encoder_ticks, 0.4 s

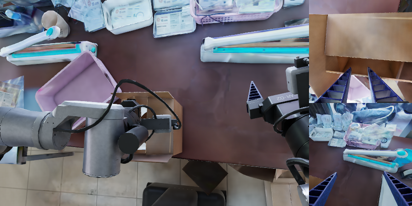R joints -18 -47 -28 -131 -59 92 -83, 438 -328 344, 77 19 -61, 25 -97 1, 103. L joints -101 37 -76 -105 85 91 84, 340 25 243, 17 7 -98, -98 -3 -17, 37. Camera 298 -198 900, 14 25 -96, 5 -97 -25
1847,1517,1728,562,1377,3092,1108,103,899,2472,1186,848,3016,3084,3007,37

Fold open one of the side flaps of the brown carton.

1847,1517,1728,562,1377,3092,1108,103,859,2563,1188,788,3073,3083,3026,36
